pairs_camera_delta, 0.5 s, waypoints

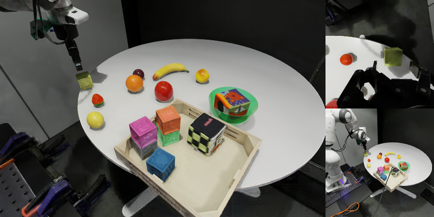R -343 -175 743, 0 75 67, -47 -59 65, 79. Camera 461, -2 -75 -66

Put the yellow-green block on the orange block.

position x=-1 y=-1 z=+11 rotation rx=-0.3 ry=+1.3 rz=-0.7 grip=+1
